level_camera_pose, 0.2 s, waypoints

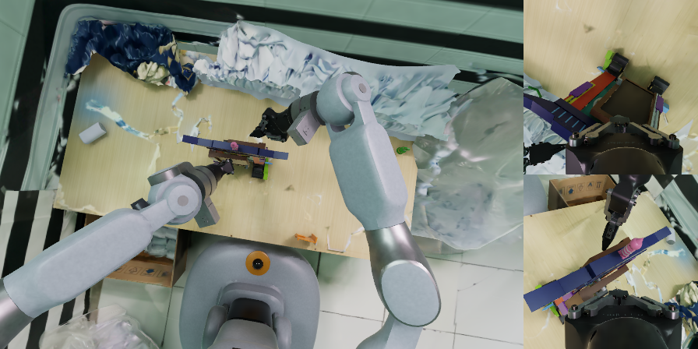R -35 733 158, -63 77 -7, -62 -45 65, 0. L -97 764 87, 23 91 35, -91 33 -26, 0. Camera 987, -1 100 6, 100 1 0
R491683289437577493438455565000 L476691272523591535409533474000

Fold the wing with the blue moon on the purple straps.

L476690272523591535409533474000
